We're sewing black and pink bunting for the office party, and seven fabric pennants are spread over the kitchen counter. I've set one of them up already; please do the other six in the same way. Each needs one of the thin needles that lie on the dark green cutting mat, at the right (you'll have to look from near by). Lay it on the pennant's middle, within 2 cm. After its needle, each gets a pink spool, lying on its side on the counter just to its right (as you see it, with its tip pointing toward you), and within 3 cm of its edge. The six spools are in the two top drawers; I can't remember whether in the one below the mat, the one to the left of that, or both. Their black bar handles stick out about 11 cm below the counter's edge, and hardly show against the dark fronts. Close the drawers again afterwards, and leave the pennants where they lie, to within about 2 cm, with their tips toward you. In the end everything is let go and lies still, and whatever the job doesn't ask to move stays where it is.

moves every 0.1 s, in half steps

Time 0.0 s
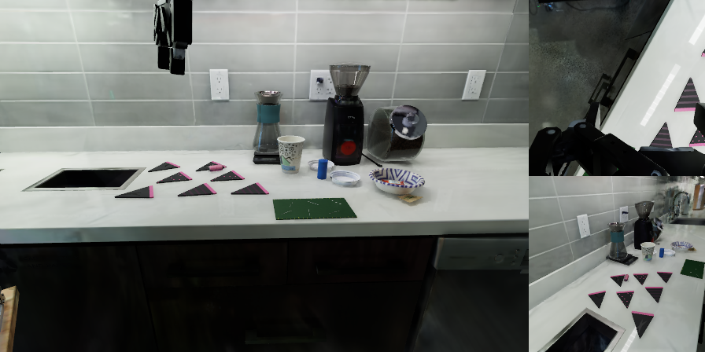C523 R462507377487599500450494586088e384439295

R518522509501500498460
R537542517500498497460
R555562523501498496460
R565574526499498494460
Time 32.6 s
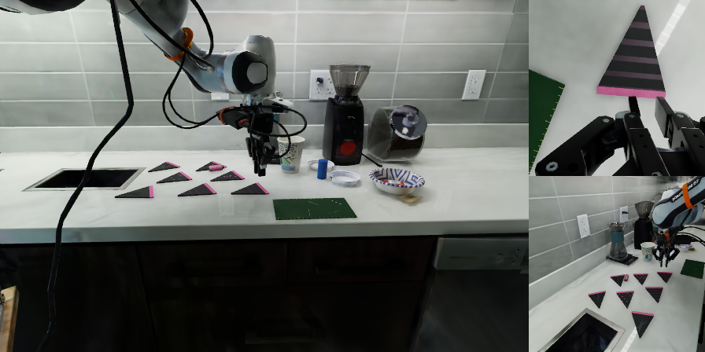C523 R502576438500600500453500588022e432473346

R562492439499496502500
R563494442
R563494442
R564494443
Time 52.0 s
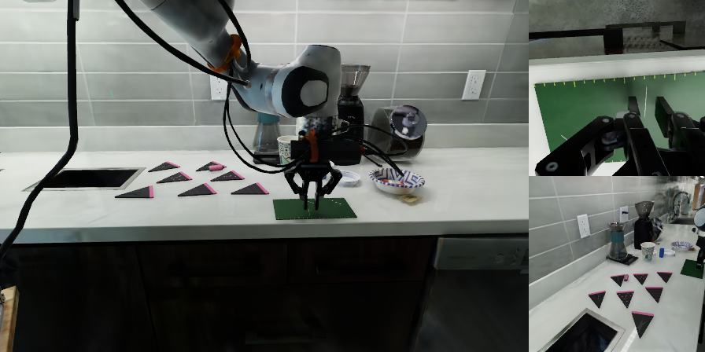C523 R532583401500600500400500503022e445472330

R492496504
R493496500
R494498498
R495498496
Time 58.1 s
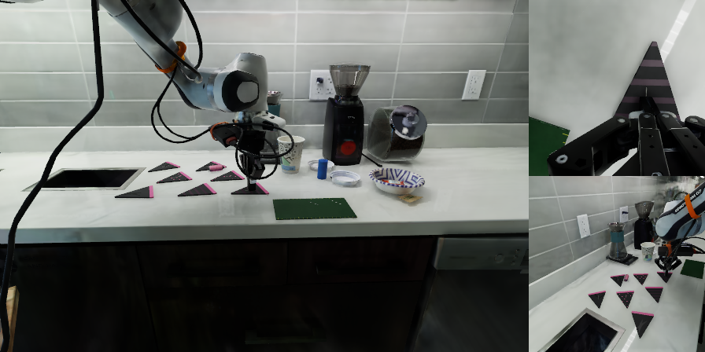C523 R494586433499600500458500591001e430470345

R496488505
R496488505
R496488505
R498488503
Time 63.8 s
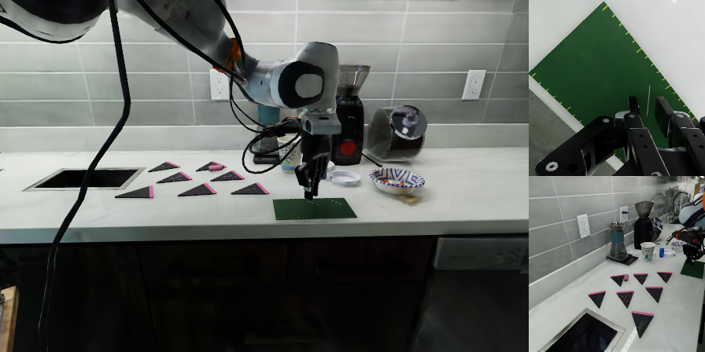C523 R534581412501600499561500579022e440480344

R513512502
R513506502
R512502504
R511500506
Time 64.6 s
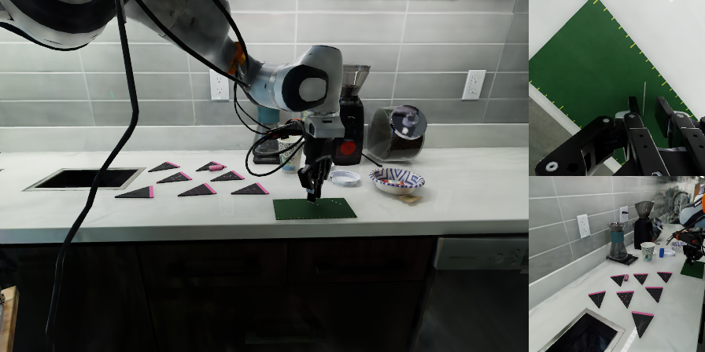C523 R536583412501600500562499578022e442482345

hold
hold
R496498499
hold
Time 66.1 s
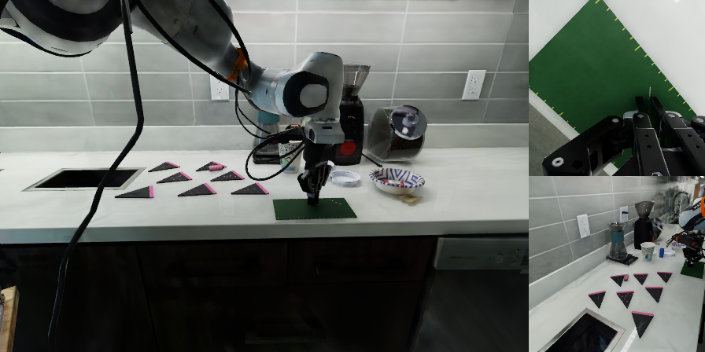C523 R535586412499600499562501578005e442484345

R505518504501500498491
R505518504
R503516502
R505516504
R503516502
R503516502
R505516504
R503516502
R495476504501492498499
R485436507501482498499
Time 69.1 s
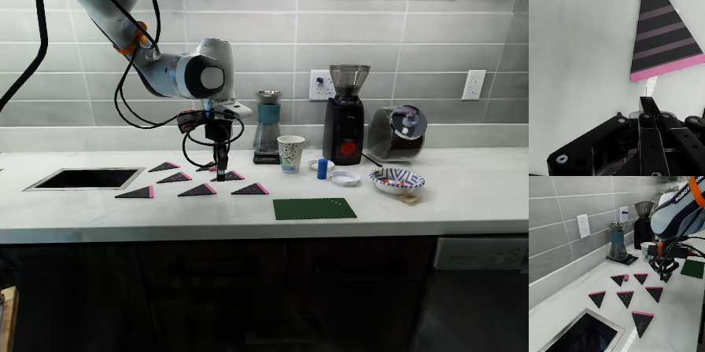C523 R471578433498600501471499596001e418458340

R431476486499466494499
R439484485499468494499
R446490485499468494499
R448494486499468494499
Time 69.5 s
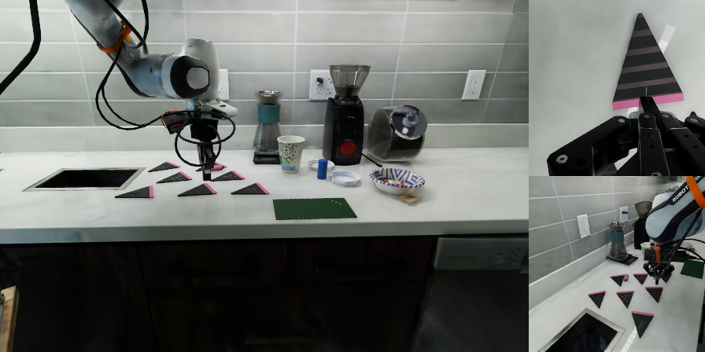C523 R462579434497600500459499591001e415457340

R459490485499474494499
R473496483499480494499
R484500481499484494499
R490504480499488494499
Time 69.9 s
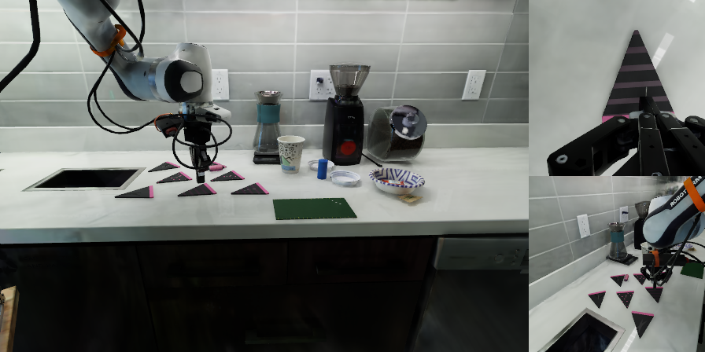C523 R458581435497600500453499588001e415457340

R491506481499488494499
R492508484501488496499
R492508487501488496499
R493510490501488496499
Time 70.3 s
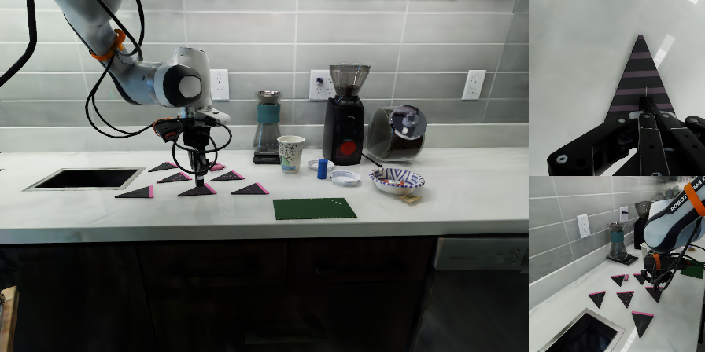C523 R457584434497600500452499588001e415457341

R493508490501490496499
R494502491499490494499
R494496491499490494499
R494492491499490494499
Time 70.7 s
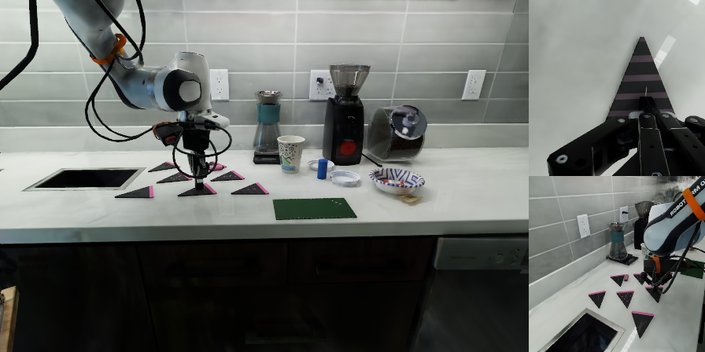C523 R457586434498600500451499587001e415458341

R496490492501492496499
R497490490501492496499
R497490490501492496499
R496490489501492496499
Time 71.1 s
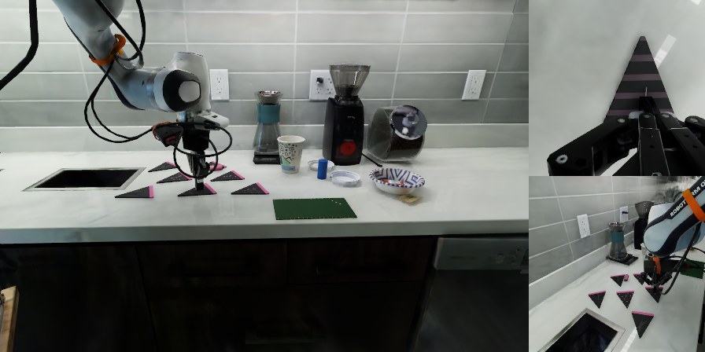C523 R457586434499600500449499586001e415458341

R496488489500494497499
R496488489
R498488493
R499492494
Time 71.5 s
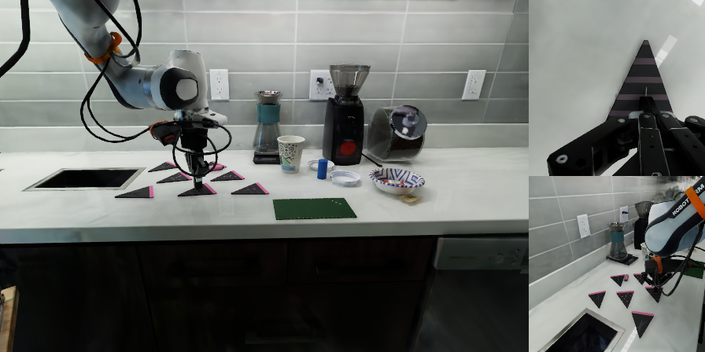C523 R456584433500600500447500585001e414456340

R500498497
hold
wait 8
R502508501
R500514500
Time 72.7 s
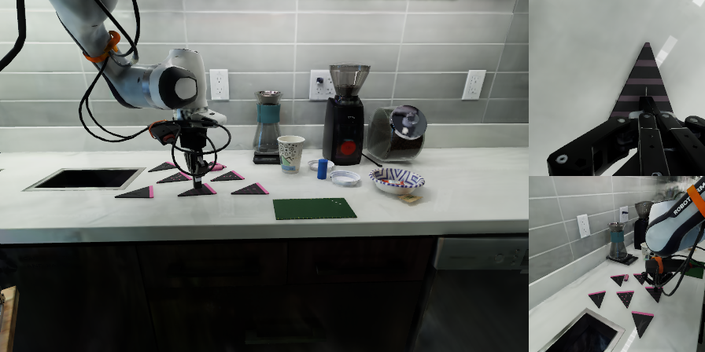C523 R456584432500600500447500585001e414456340

R500514500500502500521
R502510501500502500521
R502506504501502498519
R502504504501502498510
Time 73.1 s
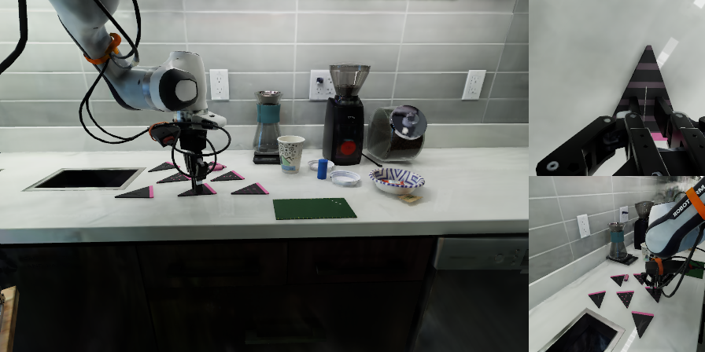C523 R456585432499600499447500585021e414456340

R502504504
R502504504
R502504504
R502502504
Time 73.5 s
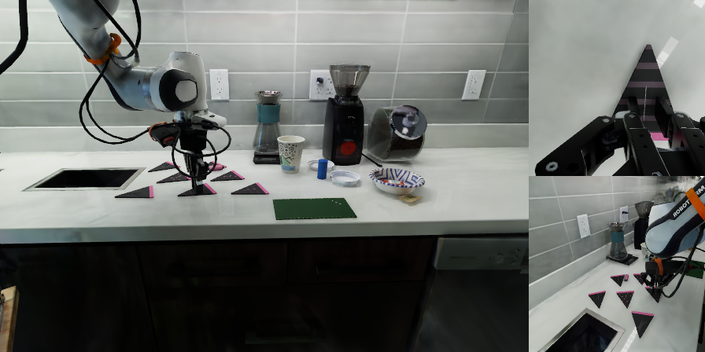C523 R456585432499600500447500585022e414457340

R502502504
hold
hold
hold
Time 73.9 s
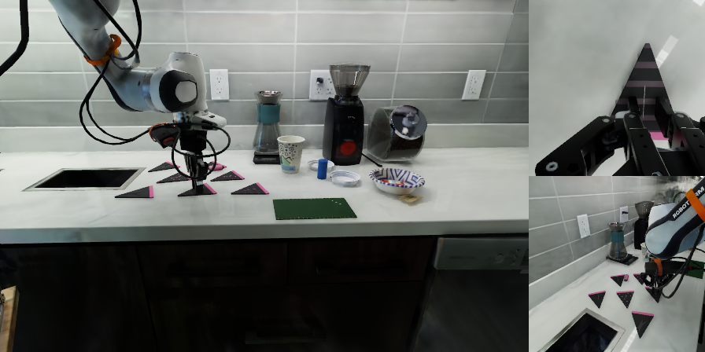C523 R456586432500600500448500585022e414457340

R514464498500510500500
R526430495500522500500
R550426490500530500500
R564432480499534502500
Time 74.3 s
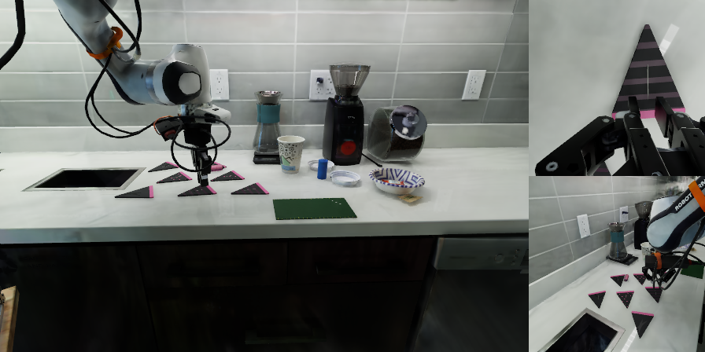C523 R461580432502600501457500590022e414456339

R573454475499536504500
R576474474498536506500
R579486477500538507500
R579492481498538509500
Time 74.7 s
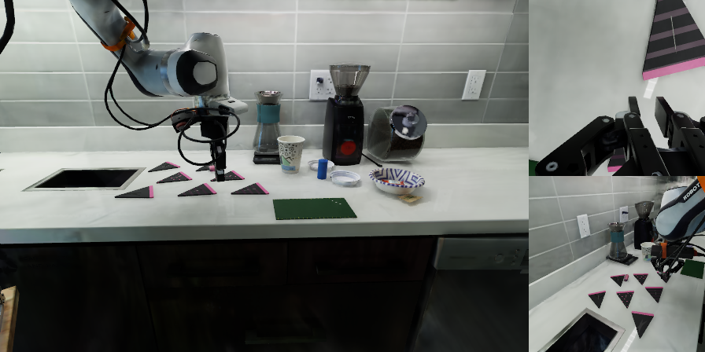C523 R473576429504600501472500596022e416455337

R579498487498538509500
R580500489498538509500
R582502491500538507500
R583502492501538508500
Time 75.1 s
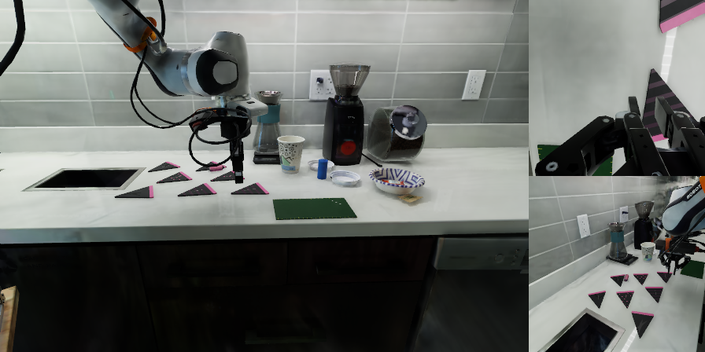C523 R488575424504600500493500600022e420458338

R583500492501538508500
R583500492501538508500
R585498493501538508500
R584500495501536508500
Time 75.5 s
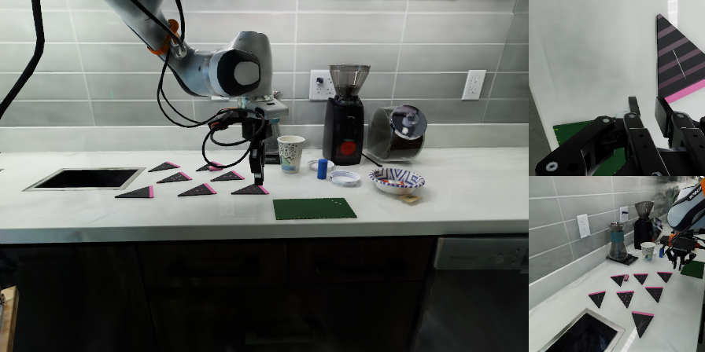C523 R502575421504600500513499599022e425462340

R584500495501536508500
R584502495501538508500
R585502496501538508500
R585502496501538508500
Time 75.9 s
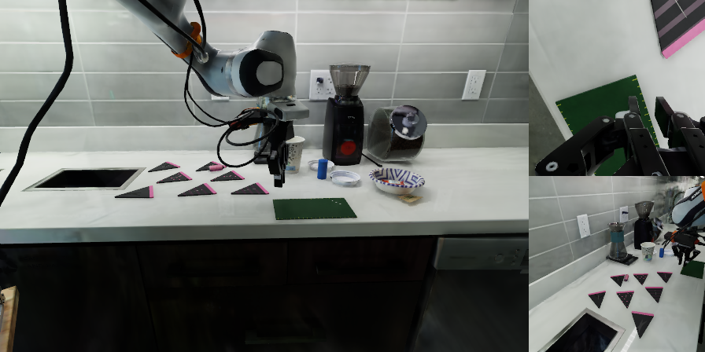C523 R515575418504600500532499595022e430467342

R587502497503538510500
R588502495503536510500
R588502495503536510500
R590502497504536508500
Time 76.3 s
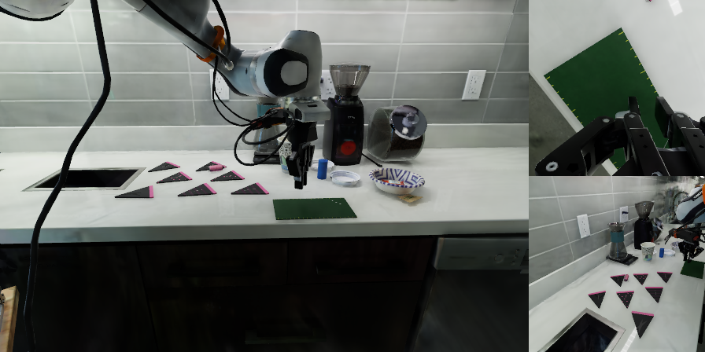C523 R527575416504600499547499588022e436473343

R588502498504538508500
R588502498504538508500
R562504504504526508500
R556508504504522508500
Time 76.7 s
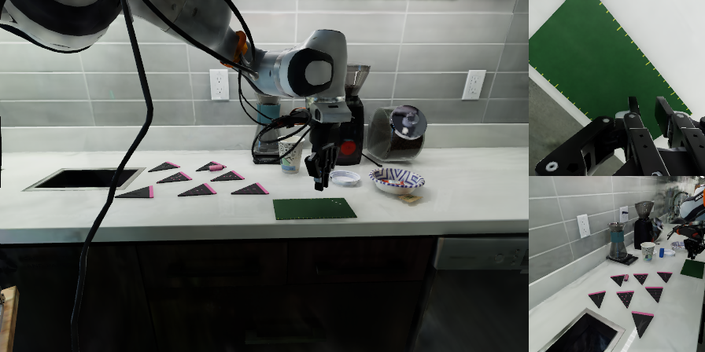C523 R541575413504600499563499578022e443484345

R550510507504522508500
R548508506504522508500
R538506506505516506500
R528514506505510506500
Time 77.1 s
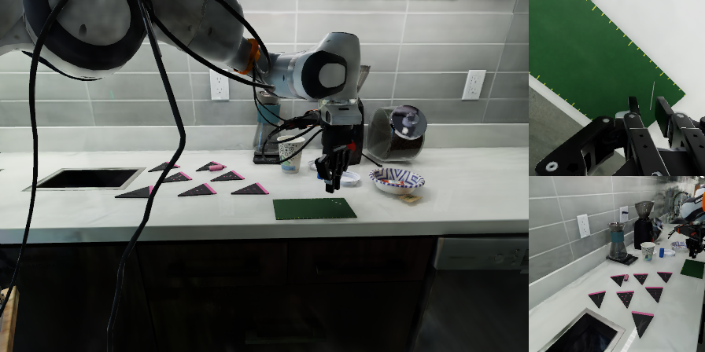C523 R548577412504600498570499571022e447492345

R518520506505506506500
R511520506504506508500
R506520505506504509500
R505518504506504509500
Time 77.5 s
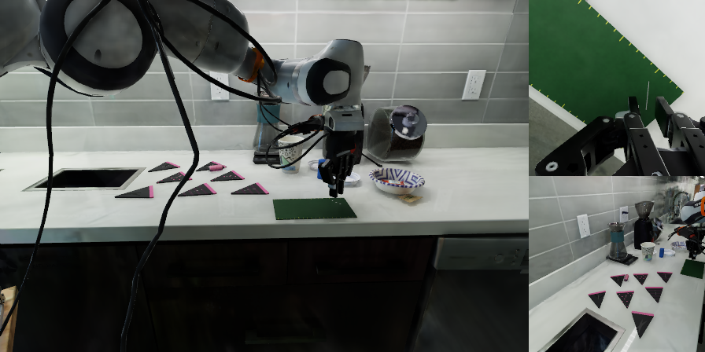C523 R550580412504600498572499570022e449497346

R506516502507504508500
R504516501507504508500
R503512502505504506500
R500506503505502506500
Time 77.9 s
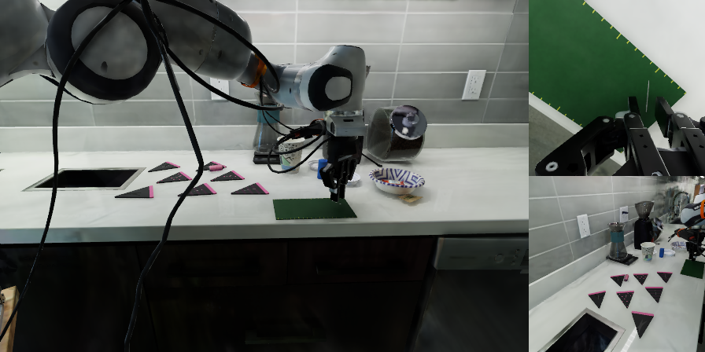C523 R551582412504600498573499568022e450500346

R499502504505502506500
R499498502507502508500
R499498502507502508500
R497498500507500508500
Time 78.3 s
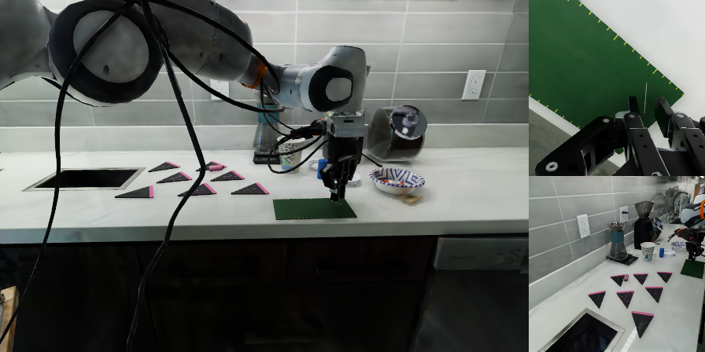C523 R551583413503600499574498568022e450501346

R497498500504500508500
R497500500504498505500
hold
R498502503
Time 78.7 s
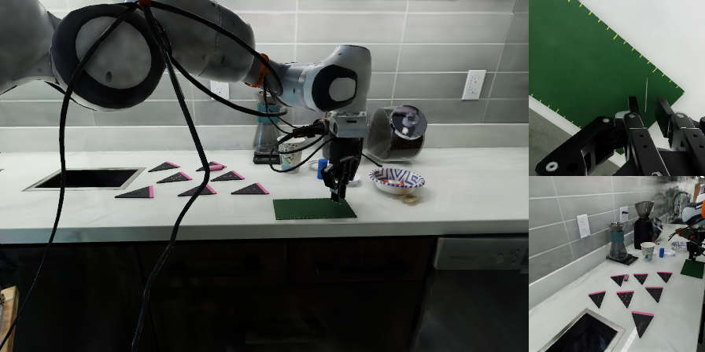C523 R551583412501600500574499567022e451502345

hold
hold
R500512503
R504526505501500498500
